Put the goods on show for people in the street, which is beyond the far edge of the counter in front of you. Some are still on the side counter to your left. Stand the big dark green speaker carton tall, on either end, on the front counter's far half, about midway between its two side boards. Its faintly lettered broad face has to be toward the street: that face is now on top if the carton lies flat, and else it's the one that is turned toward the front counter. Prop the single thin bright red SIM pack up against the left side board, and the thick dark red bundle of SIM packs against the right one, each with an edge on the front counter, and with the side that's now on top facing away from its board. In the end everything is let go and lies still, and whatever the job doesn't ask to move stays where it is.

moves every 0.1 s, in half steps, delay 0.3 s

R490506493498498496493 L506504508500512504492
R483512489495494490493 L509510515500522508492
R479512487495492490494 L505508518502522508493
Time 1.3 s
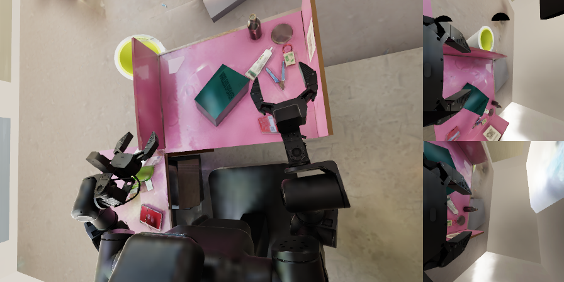C570 R495644302476526593597499525108e522675180 L379651260501559581600496501108e339655152

R479506489497494490489e535492520 L507508518502522508490
R477512487495492488491e537490522 L509508519499524510492e483484521
R483510489495492488493 L507506516500522508494e477476513
R481508489495494490489 L507508516499522510490
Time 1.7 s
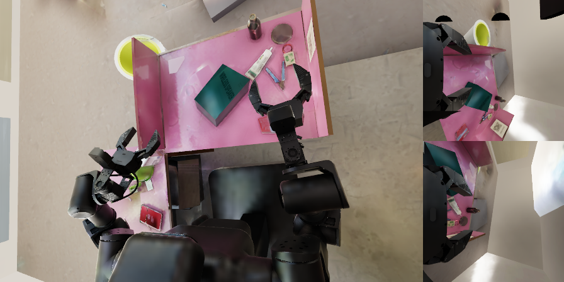C570 R491647300474531591595495529100e524674182 L381653263511559580599502485099e338654156

R475508487497492490492 L509510519501526510492
R477506489497492490494e523492523 L509508517502524508494
R479512487495494488490e522490529 L511504515502522506490e464456492
R484510491495494488492 L515506517500526508492e441422477
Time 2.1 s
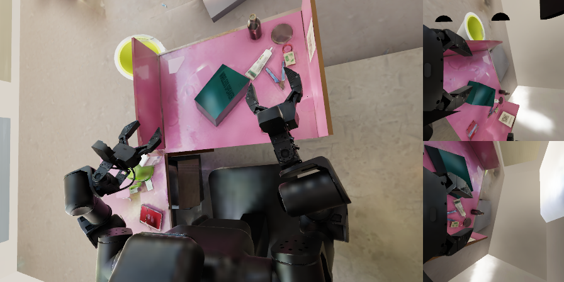C570 R487650298472537589593488534089e529673187 L383656266521561577594509468089e334651159

R482510491495494490493 L512520509497524512494
R481510489497494490489 L511520511497524510490
R481514489495494488492 L513518513497526510492
R484514491493494488494 L509516513498522508493e470442506
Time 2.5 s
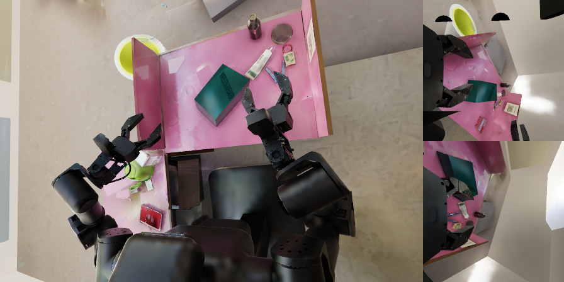C570 R483652295471542586590482539081e533671193 L385656270530561573587515453080e329643159

R490510495495496488490e541468548 L511516513498524508490
R488510495495494488491 L509518515497526510492
R482514491495492490493 L507516514499522510494
R482512493495494490490 L507516514500522508490
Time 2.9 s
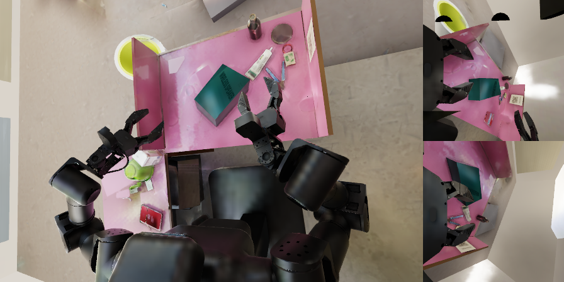C570 R479655292471547583587478543073e538667199 L387658273537563568577519440072e324634160

R479516489495494488492e518474537 L509516515500524508491
R480514491495494490493e524470535 L505514516499522510494
R481516489495492490490 L507514516499522510490
R480518491495492488491 L509512519500524508492
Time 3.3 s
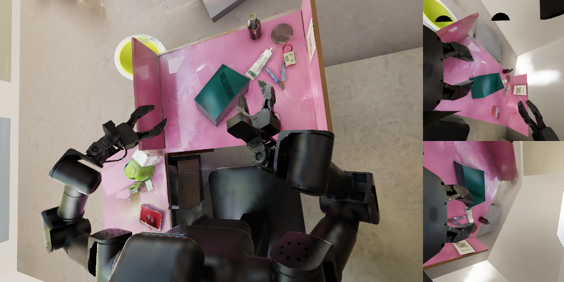C570 R475657290471553580584473548063e542663206 L389661276545566561564524427062e321624164

R479518489495494488494e526462538 L513512519500524506494
R479518489495494490490e532456538 L511512519500522508490
R483520489495492488492 L511514519500522508492
R481518487495492488493 L511514519502522506494
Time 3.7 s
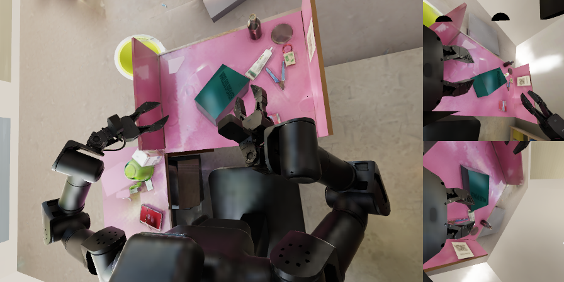C570 R470660287472558576579469553052e545658213 L391664279550570551547528416051e321624172

R486512493496496492500e517468527 L507510512500514504500
R486514493496496494491e521464527 L507510512500514504491
R486516491497496490492 L509512515500518506492
R481520487495494490494 L509518517500520508494
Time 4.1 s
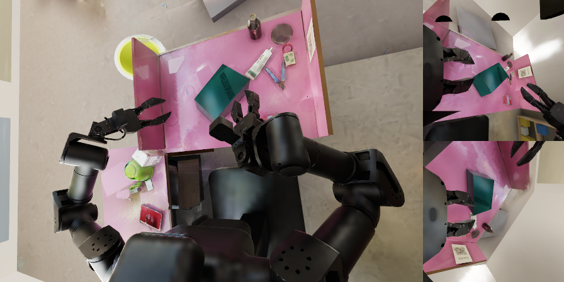C570 R467664285473563573574466557045e548652219 L392667282553572544534530411044e324629178

R482514491496494494500e505472524 L507512514500516506500
R484514493496494494491e509466527 L507512514500516504491
R486516493499496490492 L507514516500518506492
R483520489497496490493 L507518516500518508494
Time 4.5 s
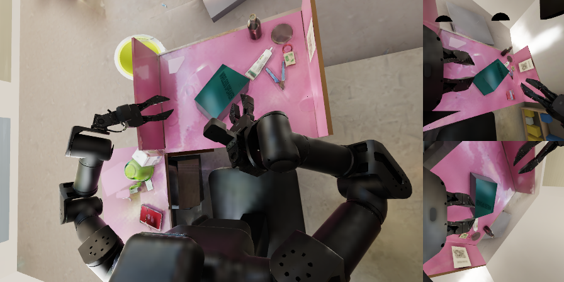C570 R464667283474566570571464561037e548647224 L394670285555575537521531407037e326632184

R481518487494494492500e495476526 L507514514502516506500
R482518491496494492491e498468528 L507516514500516506491
R484518493498494492492 L507518514500518506492
R483522489496494492494 L509518517500518506494
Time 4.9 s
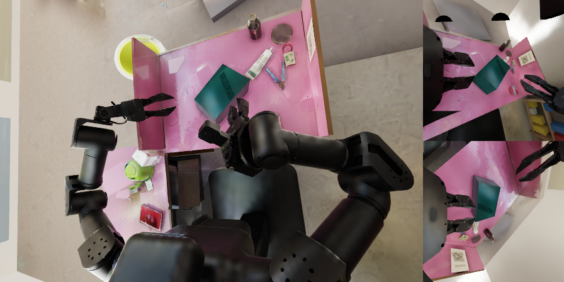C570 R460671281476570567566461565030e547643229 L396673288556577530506532405030e330635192

R483520489494496492500e487478525 L505518516500516506500
R483520489494496492491e488470529 L507516516500516506491
R484518493497494490492 L507518516500518508492
R482520491496494492493 L507518516500518508494
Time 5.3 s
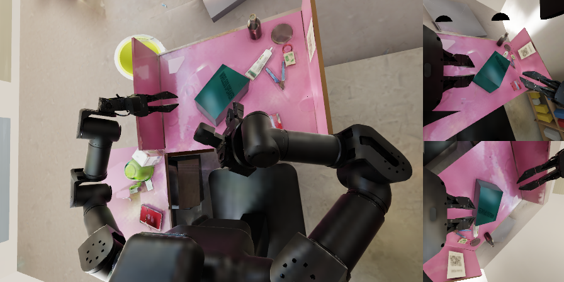C570 R457675278477573564561460568023e545640233 L398677291556580522493532405022e334636198

R482520491496496492500 L507518516500516506500
R488514493498498494500e493470522 L503512510500510504500
R488512493498496496494e497462524 L503510510500510504493
R492510496500496494494 L503512510500512504493
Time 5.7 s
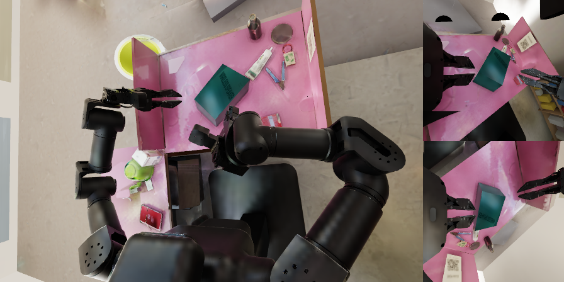C570 R454679277480576561557458571015e542636238 L399680294554583515479531407015e339637205

R490514493498496494495 L505512512500512504495
R488514493496496494500e485478519 L501512510500510504500
R490512495496498494500e489470521 L503510510500510504500
R490508497 L502510508500510504500
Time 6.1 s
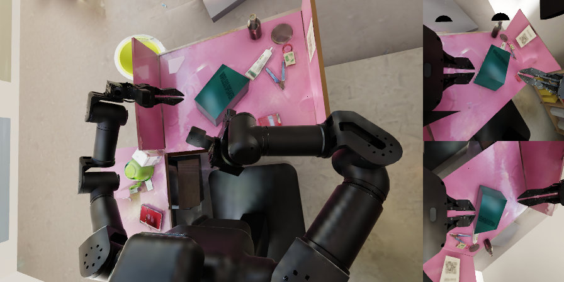C570 R451681275481578560554457573009e539632241 L400683296553584511471530409008e343636210

R492508496500498496500 L502508506500506504500
R494508496498498496492e493478512 L502508506500506504492
R494508498498498496492e493470516 L504506506500508502492
R496506500 L502506506500506502500
